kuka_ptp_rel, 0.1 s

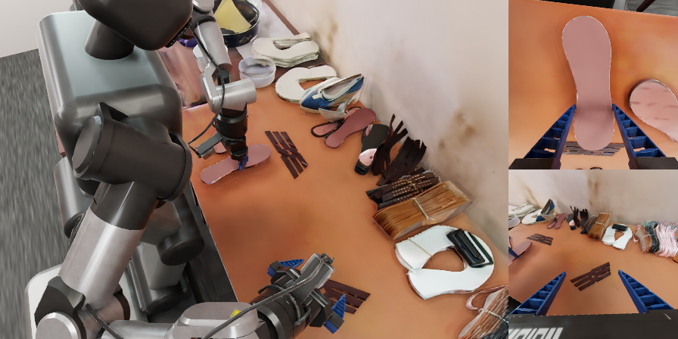R joints 35 -28 -54 -124 84 -72 38, 239 -419 235, 75 29 -59, 36 -93 0, 101. L joints -73 41 -92 -111 -118 -68 -7, 260 80 40, -1 -1 -100, -6 100 -1, 67. Camera 10 -591 958, 25 54 -80, 91 -42 0

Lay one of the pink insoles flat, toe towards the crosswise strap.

L: PTP_REL {A1 -0.27, A2 -0.24, A3 -0.19, A4 0.06, A5 0.07, A6 0.03, A7 0.90}
L: GRIP(45.0)
